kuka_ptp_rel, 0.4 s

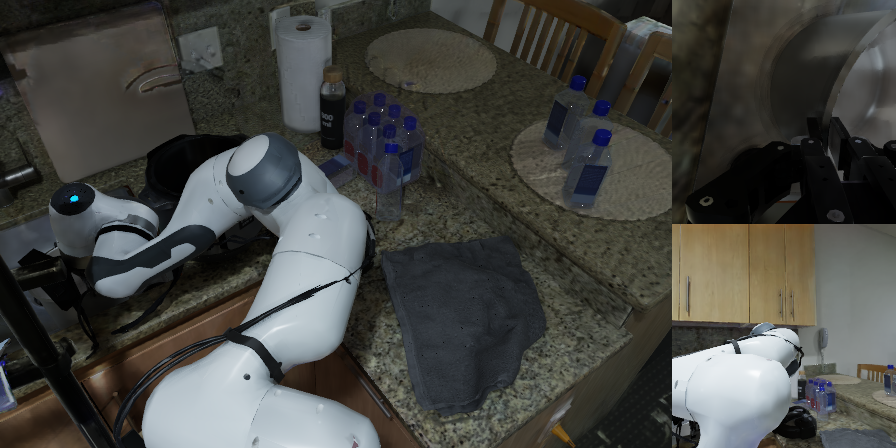R joints 25 74 61 -105 -94 137 131, 78 669 144, -2 30 -95, -3 95 30, 10. Camera -139 -229 1093, 53 47 -70, 66 -75 0

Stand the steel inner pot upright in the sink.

PTP_REL {A1 0.37, A2 0.76, A3 -0.48, A4 0.66, A5 -0.51, A6 0.31, A7 -0.30}
GRIP(0.2)
